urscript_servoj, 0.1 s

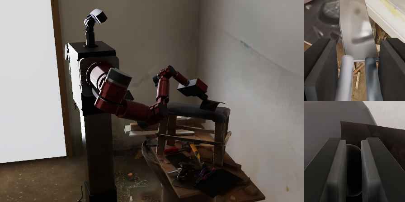R joints 153 -110 39 63 -3 -87 -156, 592 -153 384, 77 -1 -64, 31 -87 39, 8. L joints -82 -66 77 -95 -63 80 74, 364 500 98, 31 -56 -77, -88 -48 0, 24. Camera -342 -1652 997, 36 87 -34, 93 -38 0
servoj([2.6746, -1.9218, 0.6806, 1.1058, -0.0451, -1.5223, -2.7209]) # right
rq_move(227) # right
servoj([-1.4358, -1.1532, 1.3394, -1.6645, -1.0951, 1.4008, 1.2876]) # left
rq_move(176) # left

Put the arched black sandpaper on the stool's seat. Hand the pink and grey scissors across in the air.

servoj([2.7178, -2.0205, 0.6592, 1.0060, 0.0132, -1.4292, -2.6735]) # right
rq_move(255) # right
rq_move(213) # left
